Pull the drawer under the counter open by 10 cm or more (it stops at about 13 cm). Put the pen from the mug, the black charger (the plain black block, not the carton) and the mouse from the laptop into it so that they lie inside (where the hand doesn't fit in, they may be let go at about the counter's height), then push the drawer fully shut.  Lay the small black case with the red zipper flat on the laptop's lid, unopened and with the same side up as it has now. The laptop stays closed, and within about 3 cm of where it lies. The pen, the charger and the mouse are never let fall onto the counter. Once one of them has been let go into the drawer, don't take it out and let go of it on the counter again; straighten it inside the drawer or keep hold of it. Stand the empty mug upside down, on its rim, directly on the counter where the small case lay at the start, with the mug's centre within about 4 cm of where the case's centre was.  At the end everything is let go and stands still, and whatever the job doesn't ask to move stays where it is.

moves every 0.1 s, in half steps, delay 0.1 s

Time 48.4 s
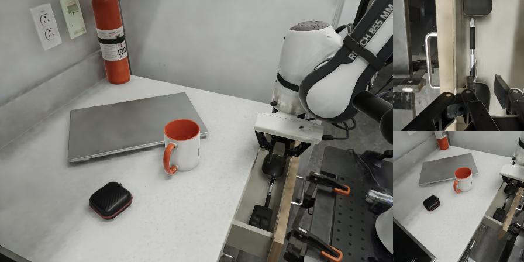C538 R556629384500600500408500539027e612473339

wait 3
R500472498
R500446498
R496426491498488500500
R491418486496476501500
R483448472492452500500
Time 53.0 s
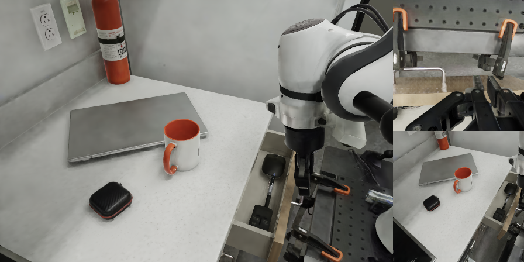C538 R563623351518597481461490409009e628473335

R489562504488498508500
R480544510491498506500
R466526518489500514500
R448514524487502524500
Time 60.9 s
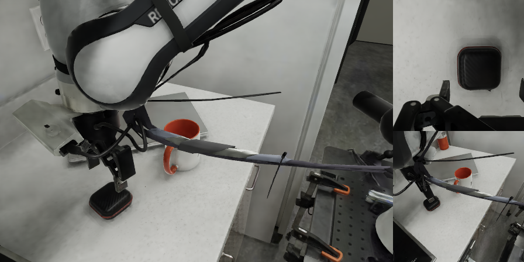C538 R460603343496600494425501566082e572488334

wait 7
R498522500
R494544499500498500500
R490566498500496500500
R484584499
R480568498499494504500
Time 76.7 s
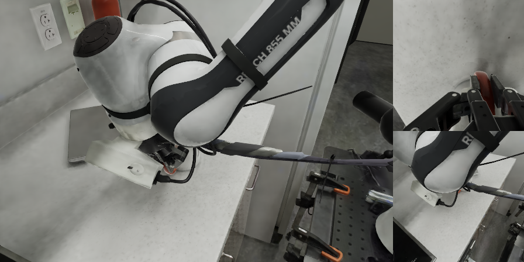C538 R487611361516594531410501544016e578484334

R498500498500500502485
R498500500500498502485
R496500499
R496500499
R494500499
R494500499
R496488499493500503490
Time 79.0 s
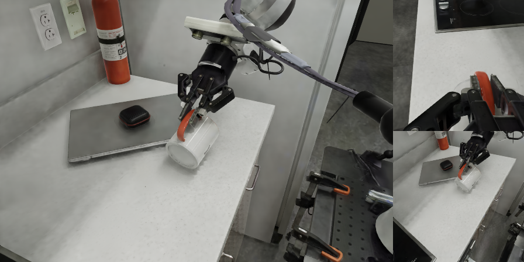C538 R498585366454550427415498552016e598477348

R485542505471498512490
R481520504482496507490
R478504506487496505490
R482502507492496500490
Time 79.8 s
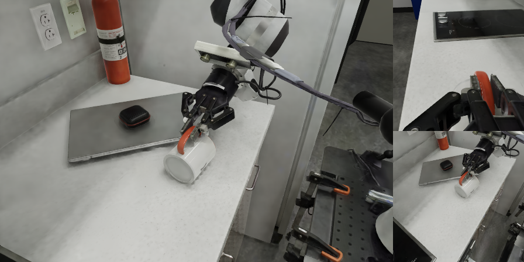C538 R498593366449536422415498553020e588483355

R491502504493496496500
R493506507495498497500
R495508505495498495500
R499506504
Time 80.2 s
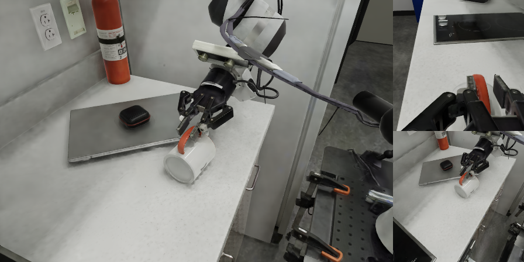C538 R497593366450534420415498552025e587484356

hold
hold
hold
R502496498
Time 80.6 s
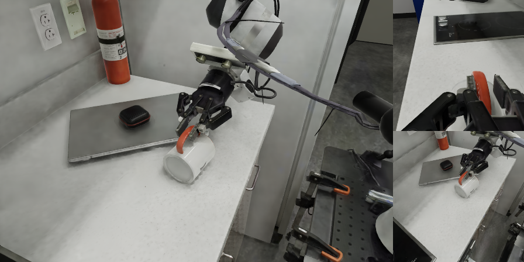C538 R496593367451533420415500552025e585485357

R505496497514500493512
R505496497525500487512
R504498499548500473518
R503494496565500462509
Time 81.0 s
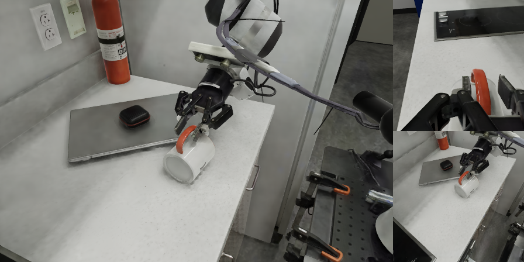C538 R496594368453540421415502552037e587484355

R506490491576500458507
R509488487580502457500
R513490488582502460500
R516496491582502460500
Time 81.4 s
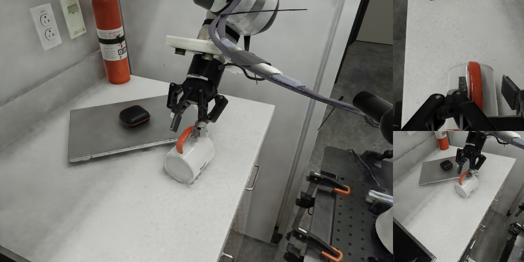C538 R495594369469575441414504551045e595478346

R515500495581502462500
R513502498579500463500
R510502500579500463494
R506502501577498463494
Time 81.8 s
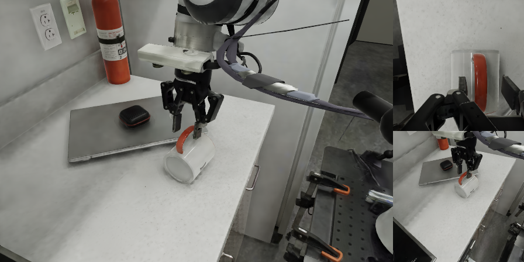C538 R498595369492597478415505552044e601475339

R498498500577498465495
R494496499575498462500
R490498498562498466500
R486500499551496470500
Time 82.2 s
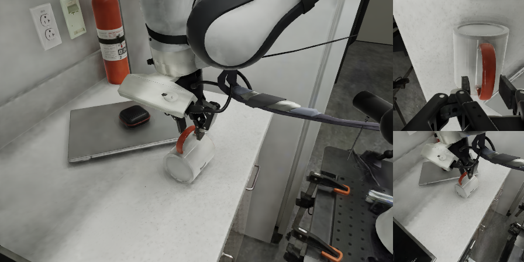C538 R500594370513597519416501554038e598476336

R484504499531496480500
R484504499515496489500
R488502498505496495500
R493498494501494496500
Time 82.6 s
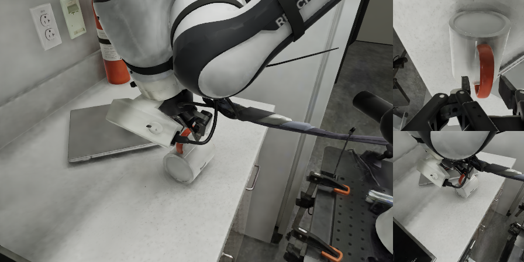C538 R499595370522591535416500555038e591478335

R495496493500494498500
R496498491498494498500
R496500489498494498500
R498500491498494498500
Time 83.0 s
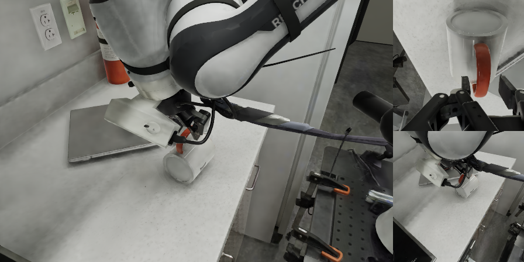C538 R499594371523591536416499555038e590478335

R497502493498494498500
R499502496
hold
hold
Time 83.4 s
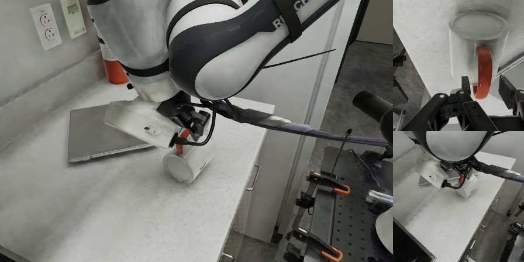C538 R498594369523591536415500553038e590478335

hold
hold
hold
R500500500500500500463
R500500500500500500463
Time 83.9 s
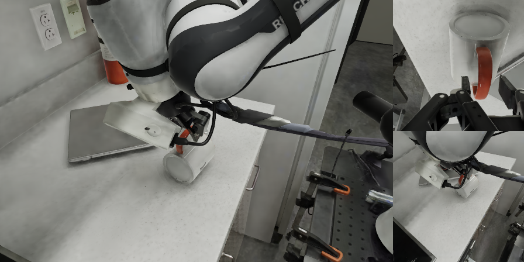C538 R498595369523591536415501552037e590478335

R500500500500500500466
R500500500500500500475
R500500500500500500484
R500500500500500500485
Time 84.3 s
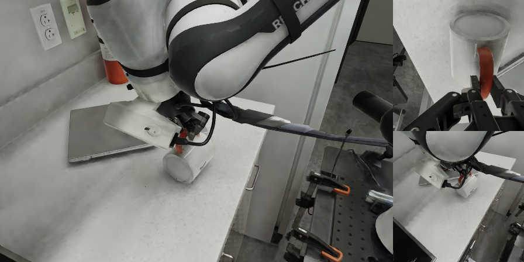C538 R498595369523591536415501552016e590478335

R500500500500500500485
R500500500500500500485
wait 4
R496488501493498505490
R490478500486496509490
R471456502468492518490
R452434506451486529490
R432422513437482538490
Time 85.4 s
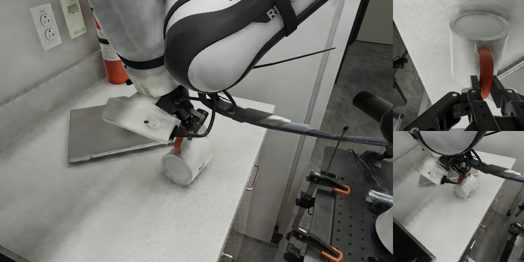C538 R497593368520594528413504550016e591478336

R423418519432482543490
R418438514430480543490
R413460505428480541490
R409490496427480536490
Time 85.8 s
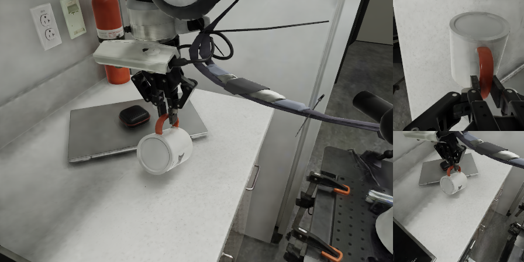C538 R487584369502600493408505539016e593478339

R408512489426480532490
R409532486425480528490
R407544485423482527490
R410560480422482523490
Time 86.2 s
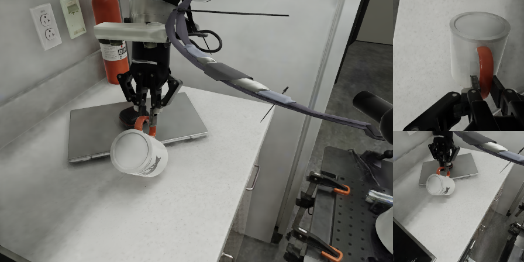C538 R476586365490589455404503526016e584483346

R411572474420482520490
R418580471423484517490
R422584472425484515490
R436570483443490511490
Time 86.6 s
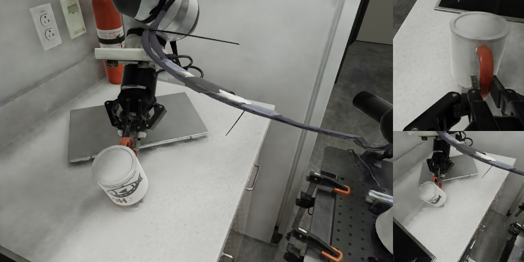C538 R467598358490563423401502514016e568498358

R448554495458494508490
R460530506474498505490
R471514512485502503490
R479510514492504500490
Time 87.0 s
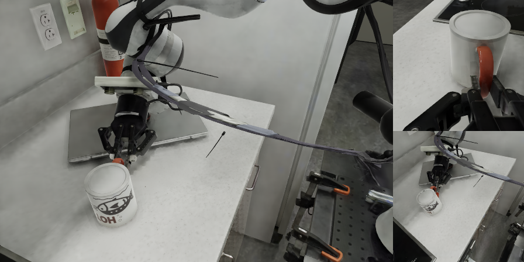C538 R461609355493545411400500508016e558515368

R485510513494506499490
R489510514496506499490
R491510513496506497490
R493510513496506497490
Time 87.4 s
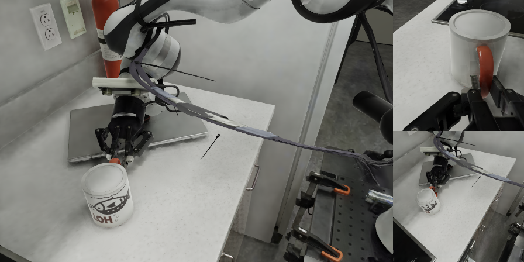C538 R460609355494543410400499507016e557518369

R493510513496506497490
R495510513498508498490
R495510513498508498490
R495508513498508498490
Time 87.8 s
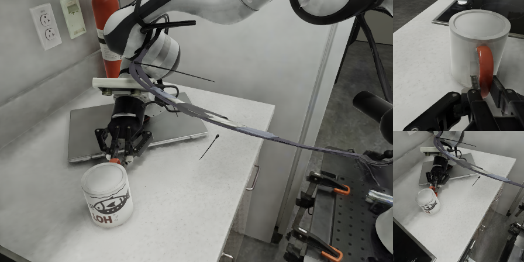C538 R460609355493542410400499507016e557519369

R496508511500506498490
R496508509
R497508505
R498508502
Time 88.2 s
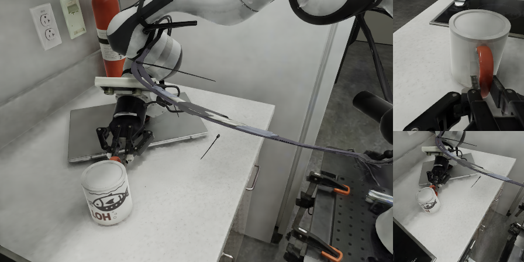C538 R460609356492541409400499509016e557520371

R498508502
R498508502
R498508502504500499530
R498508502504500499530
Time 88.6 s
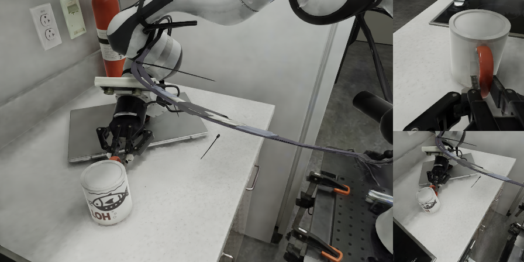C538 R459609356491541409400500509016e557520371

R498508502504500499530
R503498495500498498521
R503492495500498500512
R503490495
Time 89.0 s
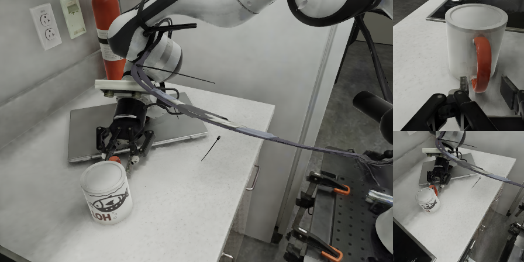C538 R459612357490542410401500511044e557520371

R503490496
R505490497
R504490499
R506492499
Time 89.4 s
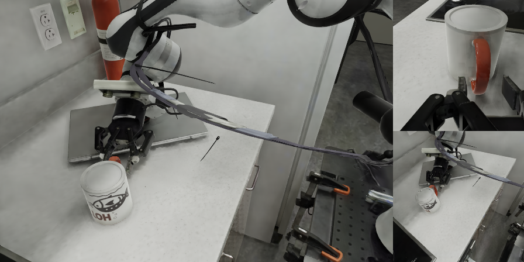C538 R458611357491542410401500510046e557520370

R506492499
R506494499
R507496497
R507498497
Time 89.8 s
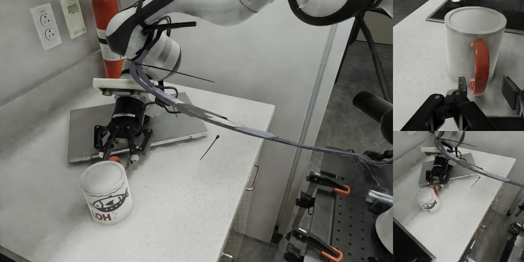C538 R458611357490543410401499510046e557520370

R509494508
R509490518
R510478541
R510466559
R509448575498500500523
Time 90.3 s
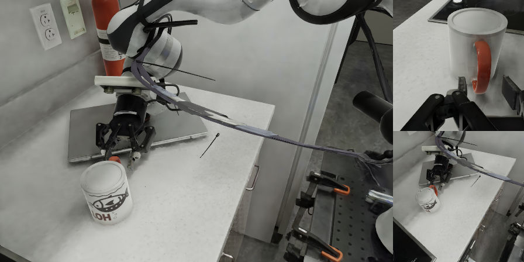C538 R460609359491542410400500510046e557519371

R505434585500500500523
R501434574500498500534
R498438561500498500525
R494462538500498500516
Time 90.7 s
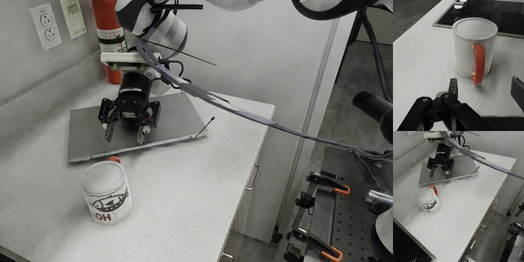C538 R462600370491542410401500510070e560519375

R494484519500498500508
R494500509
R495506503
R493506505
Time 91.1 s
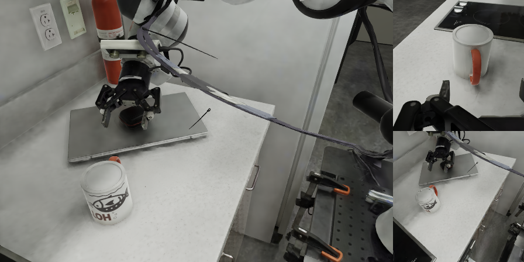C538 R462595373491542410401501510082e561519376

R493506505
R493506505
R493508505
R495508503
R498504502
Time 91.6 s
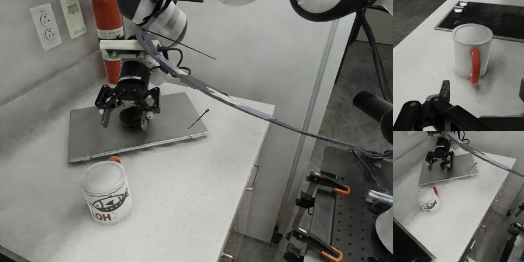C538 R461596373491542410400500510082e560520376

hold
hold
hold
hold
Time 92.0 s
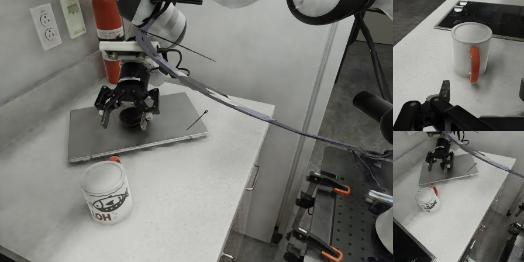C538 R461596374492542410400500509082e560522376

hold
hold
hold
hold
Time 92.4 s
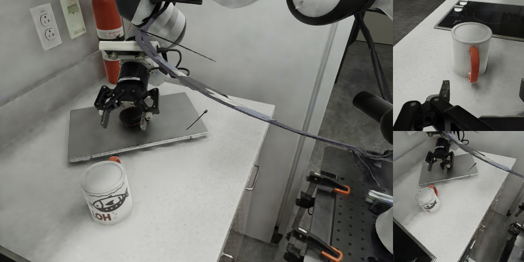C538 R461596374492542410400500509082e560522376

hold
hold
hold
hold
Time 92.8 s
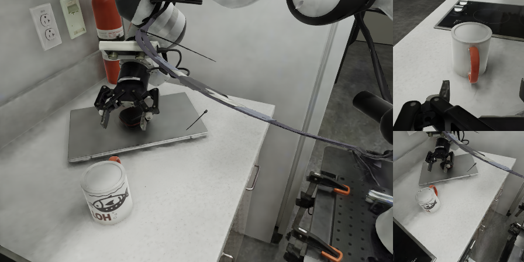C538 R461596374492542410400500509082e560522376

hold
hold
hold
hold
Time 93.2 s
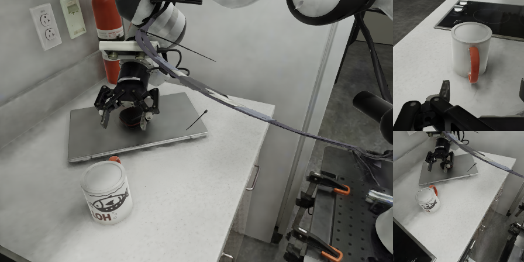C538 R461596374492542410400500509082e560522376

done
